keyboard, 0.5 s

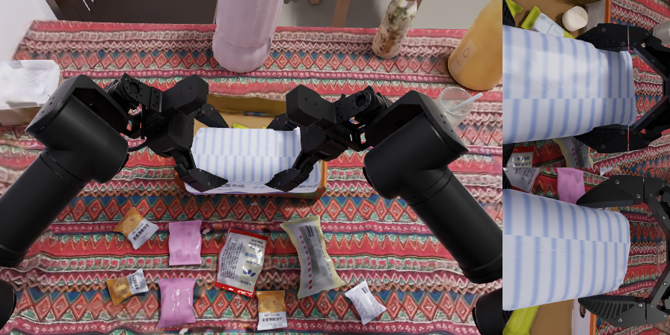R 36 740 355, -64 77 0, 0 0 100, 89. L -32 735 358, 64 77 1, 0 0 -100, 108. Camera 877, 1 91 42, 100 -1 0

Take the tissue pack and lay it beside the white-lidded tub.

R> x40 L> d1 f2 w1 x56
